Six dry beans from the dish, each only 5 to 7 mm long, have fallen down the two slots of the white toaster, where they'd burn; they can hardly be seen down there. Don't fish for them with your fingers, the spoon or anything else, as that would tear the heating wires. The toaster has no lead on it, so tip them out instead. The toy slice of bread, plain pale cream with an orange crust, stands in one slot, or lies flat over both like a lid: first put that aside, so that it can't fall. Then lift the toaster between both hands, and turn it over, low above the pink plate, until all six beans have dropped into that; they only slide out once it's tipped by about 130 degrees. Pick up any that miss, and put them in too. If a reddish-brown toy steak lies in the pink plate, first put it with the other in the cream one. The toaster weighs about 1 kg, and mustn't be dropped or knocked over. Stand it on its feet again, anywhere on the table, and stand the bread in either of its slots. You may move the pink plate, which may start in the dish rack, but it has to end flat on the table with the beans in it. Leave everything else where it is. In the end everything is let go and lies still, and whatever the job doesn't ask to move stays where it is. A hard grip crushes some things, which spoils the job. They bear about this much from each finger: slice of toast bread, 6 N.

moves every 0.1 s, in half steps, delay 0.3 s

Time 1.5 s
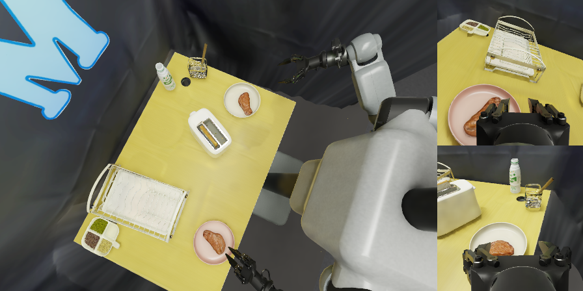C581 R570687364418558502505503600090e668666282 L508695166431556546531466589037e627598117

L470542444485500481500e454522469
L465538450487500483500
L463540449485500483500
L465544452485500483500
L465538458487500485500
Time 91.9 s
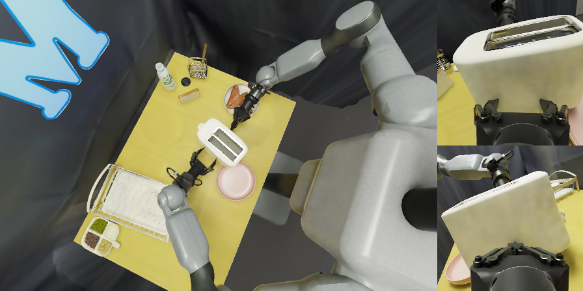C581 R514707298445523420428535560000e618621364 L492709274549555567572518433079e498636153

R485476479496498506500 L532474526508506497500
R485476479496498506500 L532476526508506497500
R485476479496498506500 L532476526508506497500
R485476481496498506500 L532474526508506497500
R485476481496498506500 L530474526508506497500
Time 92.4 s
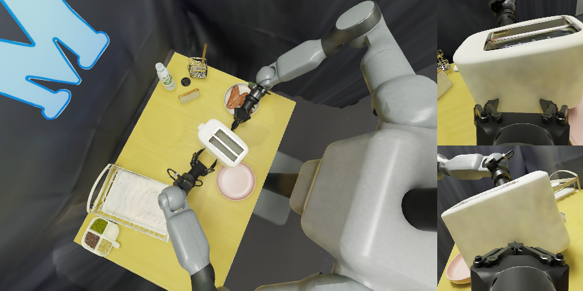C581 R515707297446524420427535559000e618621364 L492709274549555567572518433079e499636152

R485476481496498506500 L530474526508506497500
R485476481496498506500 L530474526508506497500
R490476475496496506500 L537474521510504495500
R494474472496496504500 L543472517510502495500
R498472466496494504500 L547470509512502495500
R503470462498494506500 L550466507512502497500
R503470462498494506500 L552466506514502497500
R500470468496496506500 L547468513512502497500
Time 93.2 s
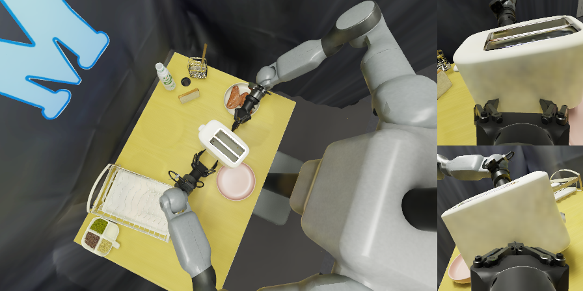C581 R516707296447524419427535558000e619621365 L494709272549554568573518434079e500636149

R498468468496494506500 L545466513512502497500
R500468466497494508500 L547462509514502499500
R503466460497494508500 L550462505516502499500
R505466460497494508500 L552462506516502499500
R502466464498494506500 L549462509514502499500
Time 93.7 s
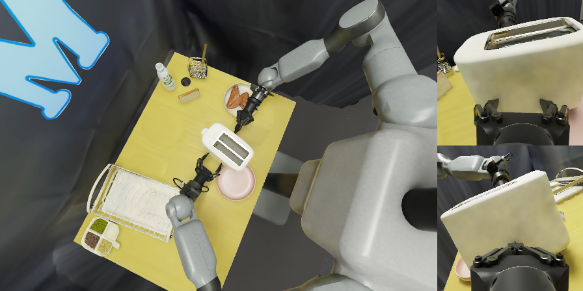C581 R519705293449524417425534556000e620619365 L498707268546552572575521437079e503635142

R502466464497492508500 L547460509516504501500
R503464462497492510500 L548458507518504501500
R503462460497492510500 L548458505518502501500
R505462460497494508500 L548458505518502503500
R502464464497494508500 L547458509518502501500
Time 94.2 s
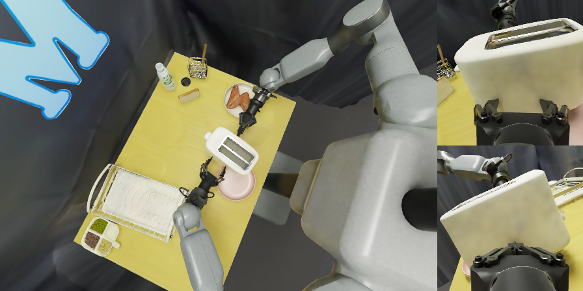C581 R522703289452525416422532554000e622618365 L502705263542549576576526441079e508632134

R502464464499492510500 L548456507518504503500
R502462464499492512500 L546454507520504505500
R503460462499494512500 L546452505520502505500e526496474
R503460462499494512500 L548454505520502503500e526496474
R500464466497494510500 L543456511518504501500
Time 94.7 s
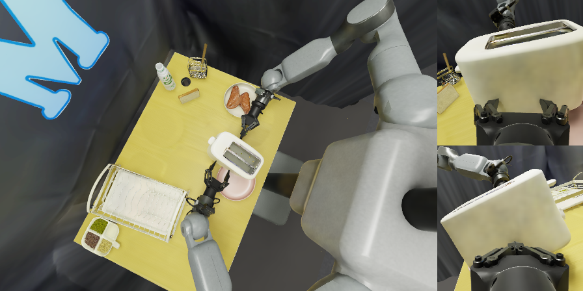C581 R526700285455525414419527551000e624616365 L506702258538545581576534445079e513629126

R501458462499492514500 L544450505524504508500
R505450454503488518500 L548442495529502514500
R508444448503488520500 L551440489529500516500
R501444452503490520500 L545440493529502516500
R499448456503490520500 L540442499529504516500
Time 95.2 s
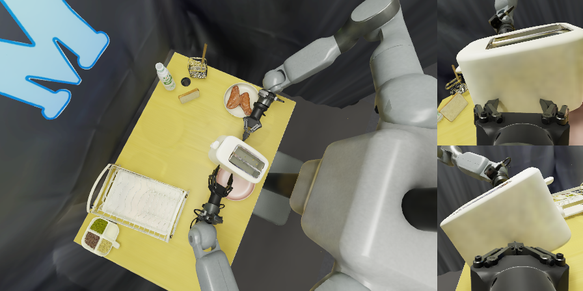C581 R528697280457525414415520548000e626614365 L510698253532539586574546451079e519625119

R497450458502490522500 L536446500529504516500
R495452460502490522500 L534446502527504516500
R495454462503492520500 L534448502527504516500
R490456463502492522500 L530450504527506516500
R491456461502492522500 L528454506525506516500
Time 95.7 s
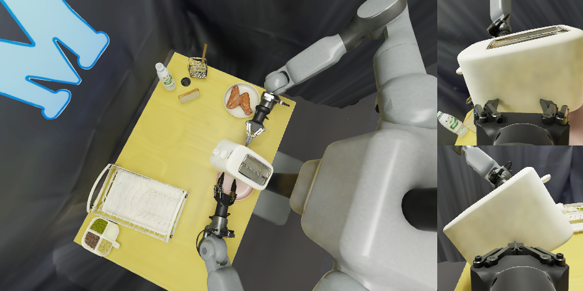C581 R530691274460526412410505543000e628612365 L513692247524530592564566462080e526617111

R489458461500492522500 L522458505525506516500
R491454459500490522500 L520460505525506516500
R489458459500490522500 L518462505525506518500
R487458457500490522500 L514464505525504520500
R485462457500492524500 L510470505523504522500
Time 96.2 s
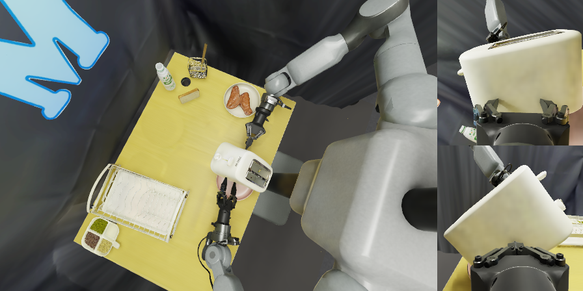C581 R529688271460527412408489538000e628612365 L514688243521520596550582472080e528614109

R487464457502490524500 L508472505523506522500
R487466455500490524500 L506474506524506524500
R485468457500490526500 L501478508524506524500
R483472459502490526500 L501482508524506526500
R481476461502492526500 L503484508524506528500
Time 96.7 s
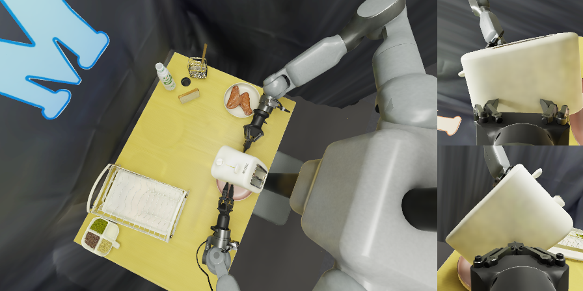C581 R527686268460527412410471532000e627613366 L513686239521511597529594483080e529614108

R479478462502492526500e484530495 L503488508524506528500
R481482463500492526500e482532495 L503490510524508528500
R478484464500492528500 L501494510524508528500
R481488463500492526500 L499498510524508528500
R481482463502492526500 L499492510522506530500
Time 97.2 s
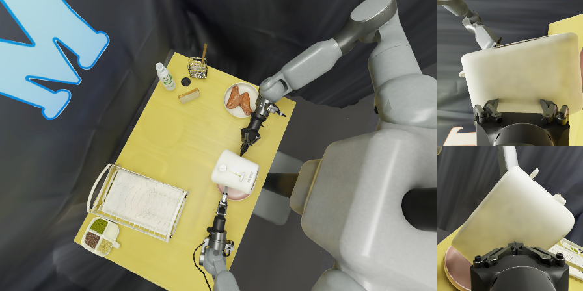C581 R524688265460528413415452524000e624616365 L509687236522503597502600497080e528620110

R481476463502492526500 L499486512522506530500
R481460463500492526500 L501472512522508530500
R482452465500492526500 L501462512522508530500
R484448465500490526500 L503458512522506528500
R490450465500490524500 L505460512520506525500
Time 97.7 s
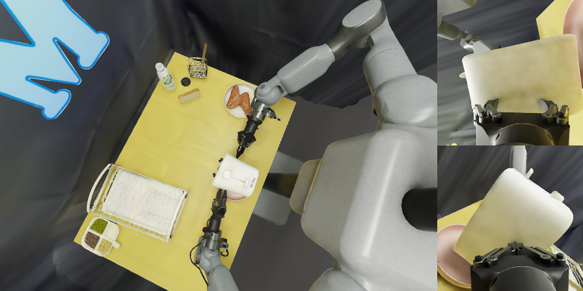C581 R520691263459528413426435515000e621621364 L505691234527497596475596510080e527627114

R494452470502492526500 L511462517522508528500
R498450472504494528500 L513462519524508532500e503524510
R506454472504496526500 L521466517522508530500e505524508
R512456469502496524500 L529468514522508526500
R521460463500494522500 L538474509521508521500
